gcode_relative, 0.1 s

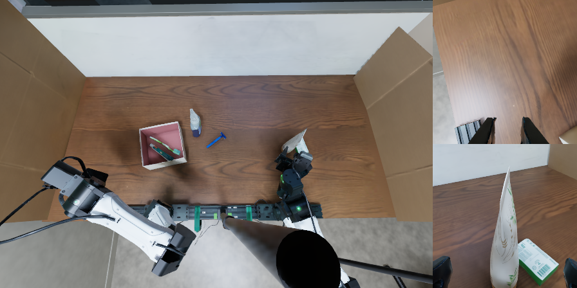R 231 -296 186, 87 -43 -25, -45 -89 0, 74. L 99 459 274, 16 56 -81, 96 -28 -1, 19. Camera 28 31 907, 32 0 -95, -1 -100 0

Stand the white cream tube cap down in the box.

T1 G91 G1 X0.0 Y0.0 Z0.0 A0.0 B0.0 C0.0 S73.5
T2 G91 G1 X-4.7 Y3.2 Z0.8 A0.2 B0.1 C0.1 S19.4
